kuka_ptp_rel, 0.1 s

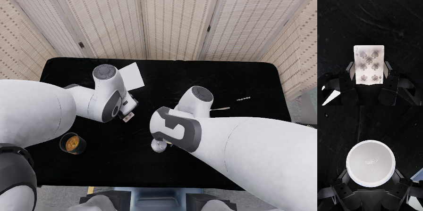R joints 23 -2 5 -156 37 147 10, 322 -35 106, -17 28 -95, -86 -51 0, 81. L joints 12 5 -21 -148 5 152 73, 434 176 101, -1 1 -100, -75 67 1, 54. Camera 133 -9 861, 41 2 -91, 4 -100 -1

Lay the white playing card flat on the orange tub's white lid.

R: PTP_REL {A1 0.43, A2 0.35, A3 0.51, A4 -0.04, A5 0.75, A6 0.57, A7 0.09}
R: GRIP(42.0)
L: GRIP(53.6)
